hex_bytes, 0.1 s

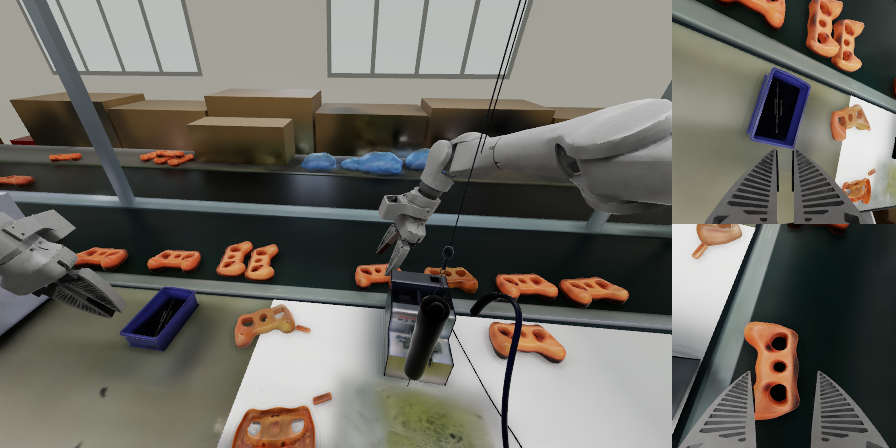R 145 525 615, -34 94 3, -12 -7 99, 81. L -452 440 369, 41 91 11, 90 -42 13, 19. Base. Camera 579, 0 54 84, 100 0 0

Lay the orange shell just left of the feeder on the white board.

8267C589282F7D481151F800800800800800800D43800801805
